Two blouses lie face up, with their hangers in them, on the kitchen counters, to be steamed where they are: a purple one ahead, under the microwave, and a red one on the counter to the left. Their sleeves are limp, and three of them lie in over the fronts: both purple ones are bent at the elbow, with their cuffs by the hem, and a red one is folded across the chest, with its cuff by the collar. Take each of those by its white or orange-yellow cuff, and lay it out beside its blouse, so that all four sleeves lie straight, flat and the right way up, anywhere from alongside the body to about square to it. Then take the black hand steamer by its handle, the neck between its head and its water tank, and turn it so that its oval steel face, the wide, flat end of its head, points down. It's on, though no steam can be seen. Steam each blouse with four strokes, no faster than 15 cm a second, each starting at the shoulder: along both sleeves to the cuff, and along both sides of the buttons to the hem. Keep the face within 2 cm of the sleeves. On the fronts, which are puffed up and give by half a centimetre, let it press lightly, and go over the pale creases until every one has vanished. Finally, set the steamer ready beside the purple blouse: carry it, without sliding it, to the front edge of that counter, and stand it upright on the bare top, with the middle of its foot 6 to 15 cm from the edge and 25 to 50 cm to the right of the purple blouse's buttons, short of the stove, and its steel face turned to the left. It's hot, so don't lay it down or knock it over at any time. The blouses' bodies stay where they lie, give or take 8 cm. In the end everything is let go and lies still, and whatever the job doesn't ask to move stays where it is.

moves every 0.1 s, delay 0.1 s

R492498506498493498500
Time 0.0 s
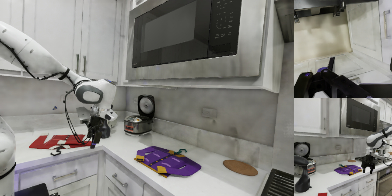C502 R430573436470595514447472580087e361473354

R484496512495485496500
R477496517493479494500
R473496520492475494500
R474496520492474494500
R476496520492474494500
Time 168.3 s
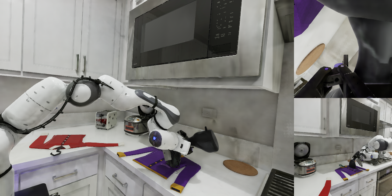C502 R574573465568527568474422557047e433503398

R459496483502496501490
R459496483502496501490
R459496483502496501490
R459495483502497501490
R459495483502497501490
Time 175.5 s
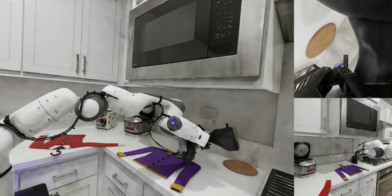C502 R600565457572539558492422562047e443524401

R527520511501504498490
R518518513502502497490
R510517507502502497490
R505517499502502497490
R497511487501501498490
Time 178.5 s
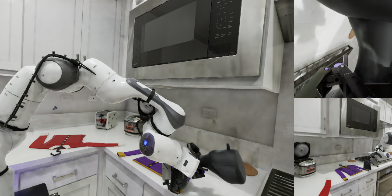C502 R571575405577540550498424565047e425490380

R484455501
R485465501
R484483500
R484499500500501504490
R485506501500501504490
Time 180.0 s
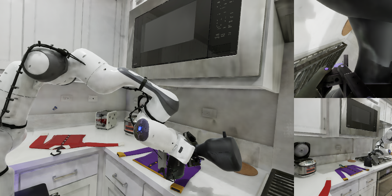C502 R566563405576540551497423564047e418484378

R503501500
R503501500
R497501499505500505490
R491501498511500510490
R485506497515500515490
R480509496518500517490
R477513495520500518490
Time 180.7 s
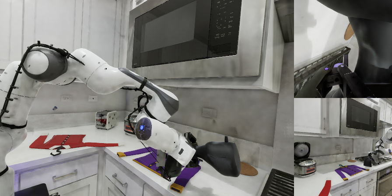C502 R564565405572544555508417555047e418484377

R476515496521501518490
R476515496521501518490
R477513497521501518490
R482499497521501518490
R486486498521501518490
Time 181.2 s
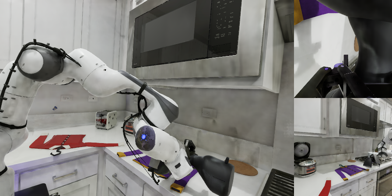C502 R558572403562546563530411535047e418484375

R494475499522501518490
R500469500522501518490
R507467501522501518490
R513468501522501519490
R517471501522501519490
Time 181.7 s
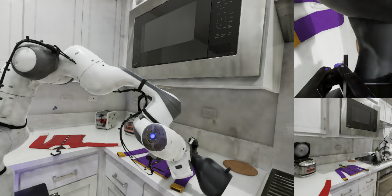C502 R557564403553543573550415514047e418484372

R521476502522501519490
R524482502522501520490
R526486502522501520490
R527490502522501520490
R528491502523501520490
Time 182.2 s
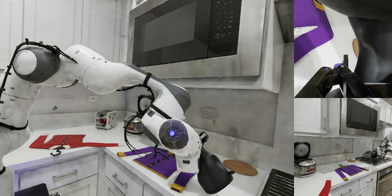C502 R562556403546536581568427493047e423487370

R529492503523501520490
R530493503523501520490
R531494504524501520490
R532494504525501519490
R532497505526501519490
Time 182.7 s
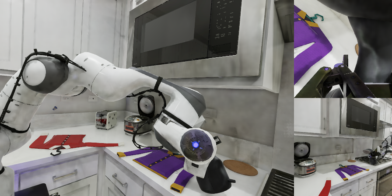C502 R570554404541529587583449478047e432495368

R532500504526501519490
R532505504526501520490
R532508503527501520490
R529514503525501517490
R525517502522500514490
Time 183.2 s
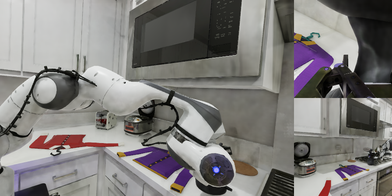C502 R578558405538517591591476466047e440506366

R521518501519500511490
R516510500515499508490
R512506500512499505490
R508502500510499503490
R506501500510499502490
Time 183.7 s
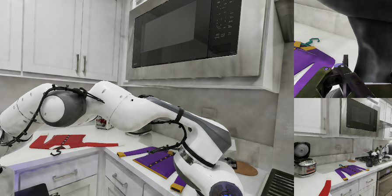C502 R582566405538513592592486464047e446516364

R505501500509500502490
R504502500509500502490
R504503499509500502490
R504504499509500501490
R504503499509500501490
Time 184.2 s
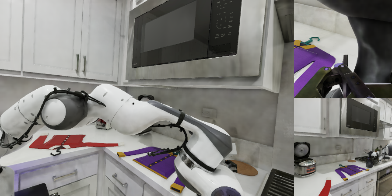C502 R582569406538513592592487464047e447518364

R504500499509500501490
R504497500509499500490
R504495500508499500490
R504494500508499500490
R503494500508500500490
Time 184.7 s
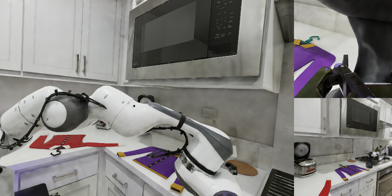C502 R583570406537511592592488464047e447519364

R503496499507500501490
R502498499505500501490
R501499499503500501490
hold
hold
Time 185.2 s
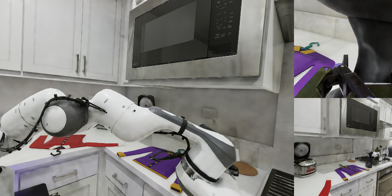C502 R584569405537506593592490463047e448521363

R500499502
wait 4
R499505500497501501490
R499508500496502502490
R499510500496502502490
R499511500496501502490
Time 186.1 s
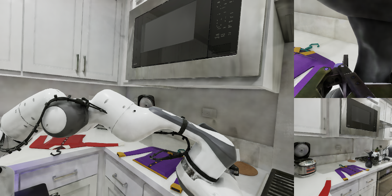C502 R584569405538505592592491463047e448522363

R498511500496501502490
R498511500496501502490
R498510500496501501490
R498509500496501501490
R498508500496501501540
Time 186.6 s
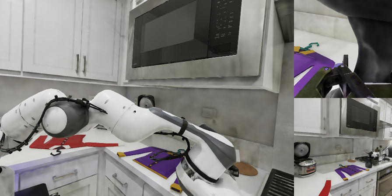C502 R584570405538506592592491463047e448521363

R498508500496501501540
R497507500497501501540
R497511499497501501532
R497520498497501502522
R496523498497500502513
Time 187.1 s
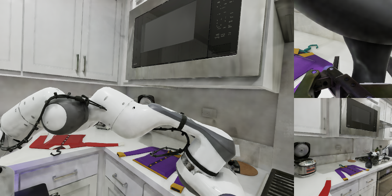C502 R584567406539506592592491462084e448520363

R497519499
R498512500
R500506500
R501502500
hold
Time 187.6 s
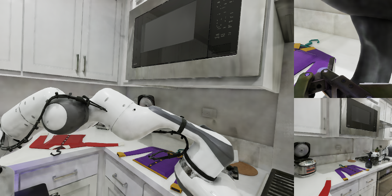C502 R583571405538509592592492462087e448520364

hold
hold
hold
R496499487
R491497474
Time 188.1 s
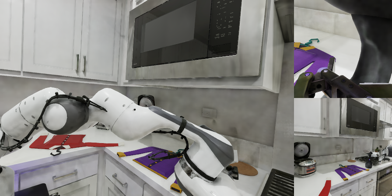C502 R583572405538509592592491462087e448520363

R485495462
R479492455
R474489453
R473487458
R474486466
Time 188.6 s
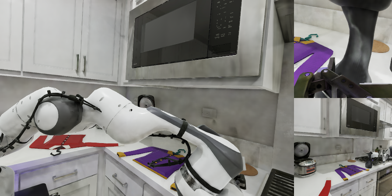C502 R580572389539511591592490462087e447519358

R476486474
R478487481
R479488485
R481489488
R482489489
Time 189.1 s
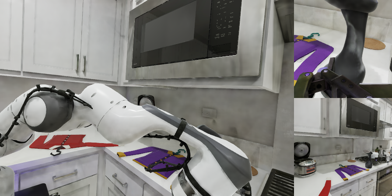C502 R576570380539511591592490462087e445517354

R483490490
R484490491
R484490492
R484490492
R485490494
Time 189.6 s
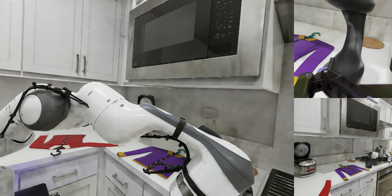C502 R575570376539511591592490462087e444516353

R486490496
R487491498
R488491500
R490493500
R493495500
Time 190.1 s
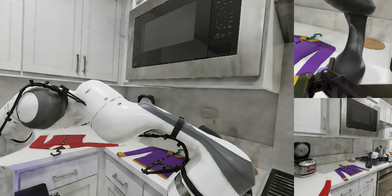C502 R572568375538510592592490463087e443514353

R496497500
hold
hold
hold
R502501500
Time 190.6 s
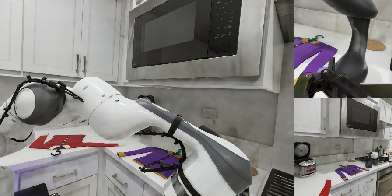C502 R571567375538509592592491463087e442513352

R502501500
R502501499
R502501499
R502501499
R502501500
R502501500
R502501500
R502501500
R502501500
R502501500
R502501500
R502501500
R502501500
R502501500
R502501500
R502501500
R502501500
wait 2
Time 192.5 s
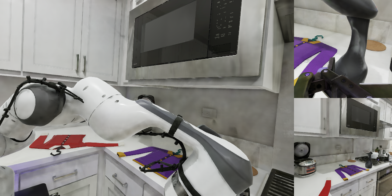C502 R571567375538509592592491463087e442513352

hold
hold
hold
hold
hold
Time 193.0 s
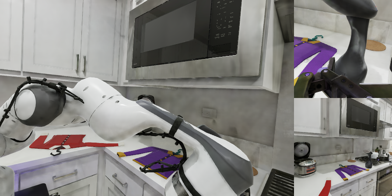C502 R571567375538509592592490463087e442513352

hold
hold
hold
hold
hold
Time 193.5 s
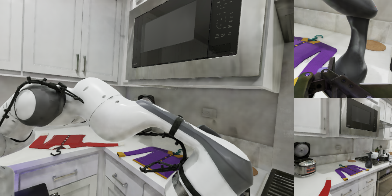C502 R571567375538509592592490463087e442513352

done
